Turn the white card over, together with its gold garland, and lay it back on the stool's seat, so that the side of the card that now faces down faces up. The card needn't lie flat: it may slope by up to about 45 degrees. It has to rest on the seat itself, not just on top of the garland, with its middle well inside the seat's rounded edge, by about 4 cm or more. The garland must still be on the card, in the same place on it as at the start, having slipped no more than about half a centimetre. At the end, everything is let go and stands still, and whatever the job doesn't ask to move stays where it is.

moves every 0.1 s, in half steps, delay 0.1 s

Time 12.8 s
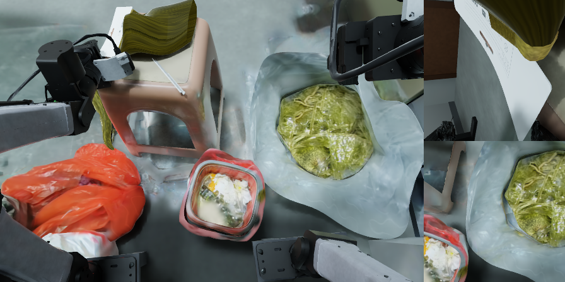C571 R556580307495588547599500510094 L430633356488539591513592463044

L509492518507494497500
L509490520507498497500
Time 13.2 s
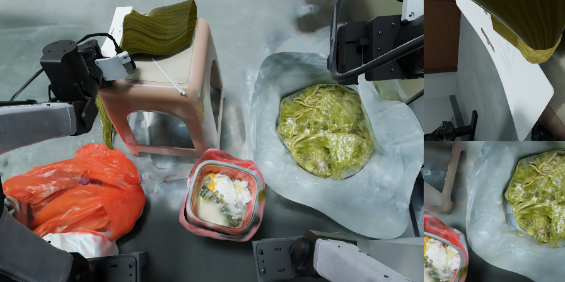C571 R556580307495588547599500510094 L430633356486539591514592463044

L509492518507500497500
L508492515
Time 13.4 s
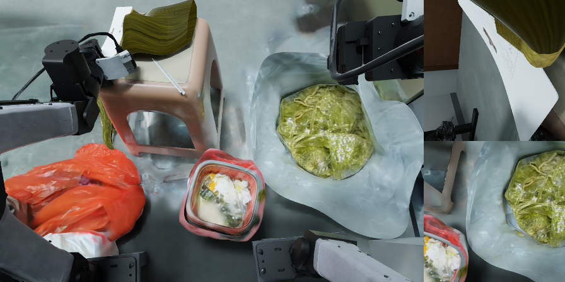C571 R556580307495588547599500510094 L430633357485538591515592464044

L507492509
L507494505
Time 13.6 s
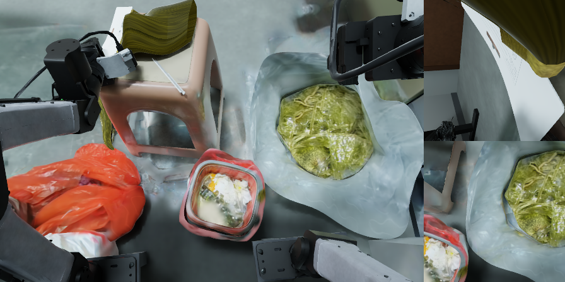C571 R556580307495588547599500510094 L430633357485537592515592465043

L505492505
L506494503
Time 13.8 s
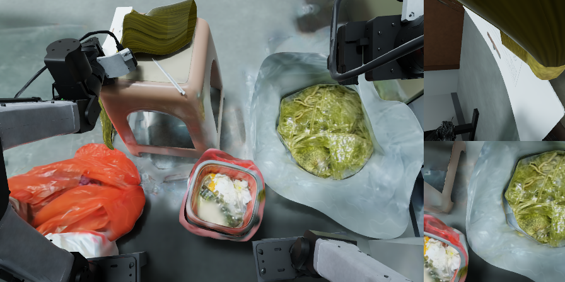C571 R556580307495588547599500510094 L430633358485537592515593465044

L504494503
L504494503
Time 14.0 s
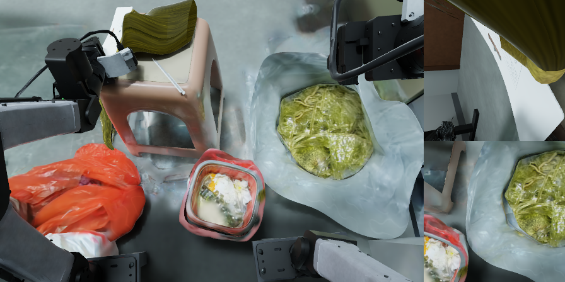C571 R556580307495588547599500510094 L431633358485537592515593465044

L504494501
L504494501
L502496500
L500496500
L502496500
hold
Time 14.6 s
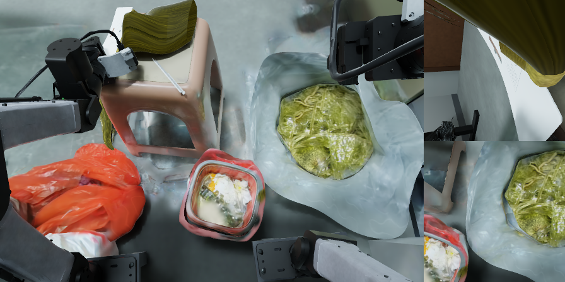C571 R556580307495588547599500510094 L431633358486537592515593465044

hold
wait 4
L498498500500500500460
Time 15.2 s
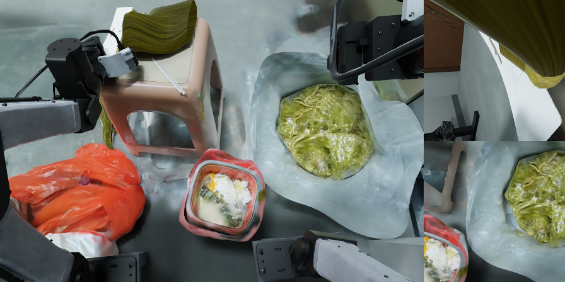C571 R556580307495588547599500510094 L431633358486537592515593466044

L498498500500500500460
L496498499500500500479
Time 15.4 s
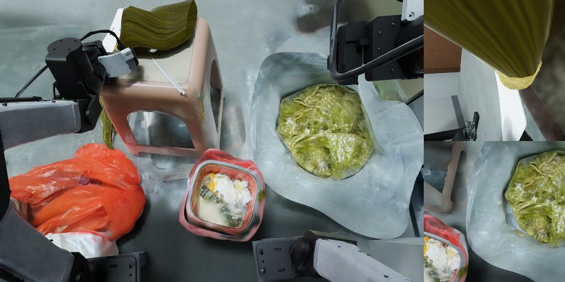C571 R556580307495588547599500510094 L431633358487537592515593465002

L496498499
L494498499
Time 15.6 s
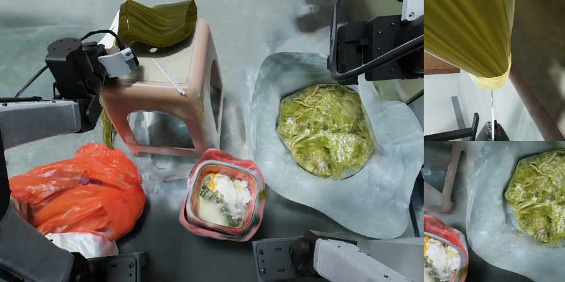C571 R556580307495588547599500510094 L431633358487537592515593465002

L494498499
L494498499
